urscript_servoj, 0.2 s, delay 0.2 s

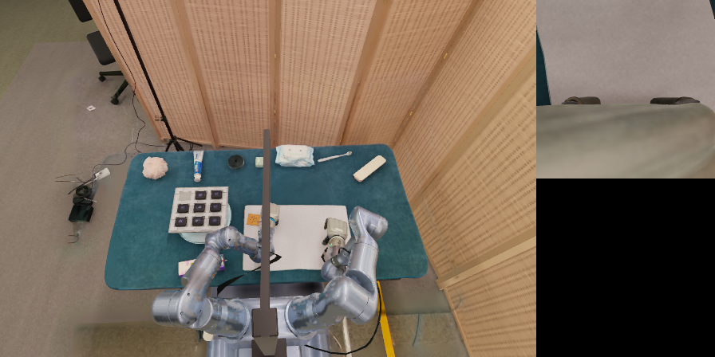R joints 63 -89 -15 -118 -5 100 -12, 337 -251 83, 12 46 -88, 97 -25 0, 57, tips -21 88 126, -35 133 145, -32 80 87, -47 77 77, -62 78 66. L joints -96 -121 -6 -54 -15 59 54, 445 -35 15, -1 -12 -99, 97 -25 2, 44, tips 0 88 124, 17 128 143, 24 77 98, 36 78 78, 52 78 69. Camera -129 -8 1287, 53 -1 -85, -3 -100 -1
servoj([1.1009, -1.5577, -0.2556, -2.0671, -0.0919, 1.7410, -0.2128]) # right
rq_move(115) # right
set_thumb([-0.021, 0.088, 0.126]) # right
set_index([-0.035, 0.133, 0.145]) # right
set_middle([-0.032, 0.080, 0.087]) # right
set_ring([-0.047, 0.077, 0.077]) # right
set_little([-0.062, 0.078, 0.066]) # right
servoj([-1.6725, -2.1189, -0.1098, -0.9406, -0.2650, 1.0333, 0.9338]) # left
rq_move(140) # left
set_thumb([0.000, 0.088, 0.124]) # left
set_index([0.017, 0.128, 0.143]) # left
set_middle([0.024, 0.077, 0.098]) # left
set_ring([0.036, 0.078, 0.078]) # left
set_little([0.052, 0.078, 0.069]) # left

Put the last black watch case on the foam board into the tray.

rq_move(105) # right
set_thumb([-0.021, 0.089, 0.125]) # right
set_index([-0.035, 0.132, 0.145]) # right
servoj([-1.6723, -2.1244, -0.1080, -0.9341, -0.2634, 1.0304, 0.9311]) # left
rq_move(121) # left
set_thumb([0.000, 0.088, 0.123]) # left
